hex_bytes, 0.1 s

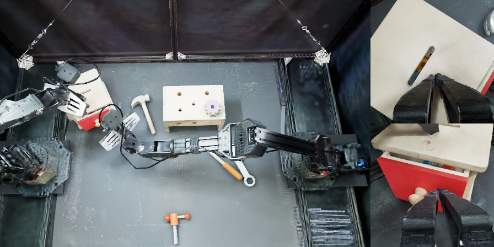R -271 946 351, -70 34 62, 67 1 75, 0. L -341 904 406, 27 84 48, 88 -1 -47, 0. Camera 1025, 1 94 33, 100 -1 0

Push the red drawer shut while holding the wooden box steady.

80F81D844800800800FFF7F6802802800800800FFF
